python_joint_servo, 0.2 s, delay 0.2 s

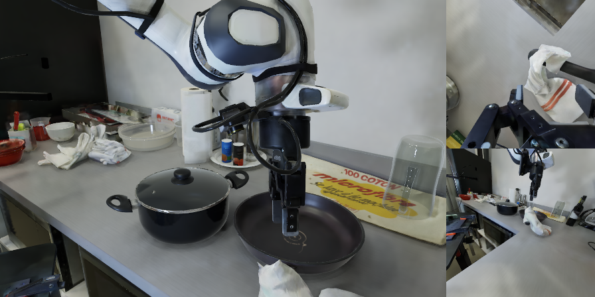R joints -1 15 -12 -109 -20 120 20, 569 -194 226, -13 -32 -94, 34 88 -35, 67. Camera 329 -525 499, 36 86 -35, 92 -39 0
arm.servo_j([-0.014, 0.266, -0.206, -1.904, -0.355, 2.087, 0.341])
arm.gripper.move(0.067)

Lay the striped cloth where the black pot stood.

arm.servo_j([-0.044, 0.327, -0.228, -1.981, -0.375, 2.248, 0.331])
arm.gripper.move(0.058)
